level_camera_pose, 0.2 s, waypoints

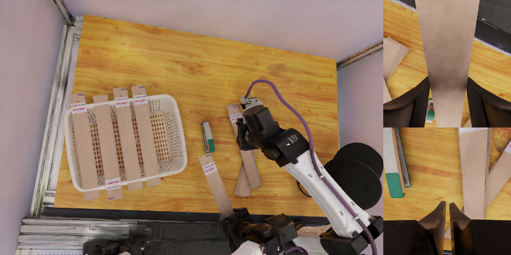R 310 715 62, -3 96 28, 99 -1 16, 4. L 262 712 -190, 6 99 -15, -93 0 -37, 43. Camera 827, 19 97 14, 98 -19 0
R577679265497596528599499516004 L565678202506599485407500463043

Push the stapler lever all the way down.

R570679260495596529599500517004 L567687197502598480403497476000
